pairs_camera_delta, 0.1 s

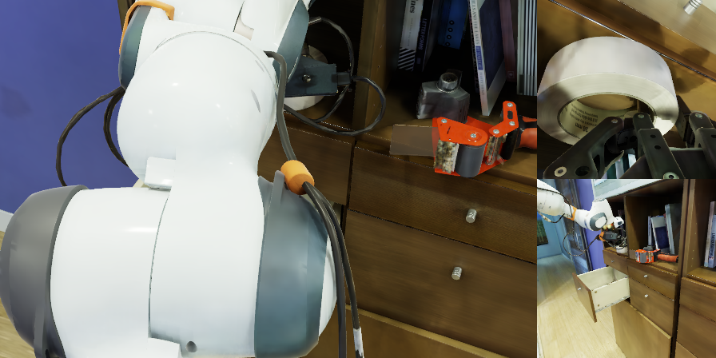R -18 -149 1138, -7 27 96, -99 8 -9, 23. Camera 1062, 0 -72 -70

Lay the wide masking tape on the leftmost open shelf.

position x=+0 y=+0 z=+0 rotation rx=+0.0 ry=-0.1 rz=-0.1 grip=-23
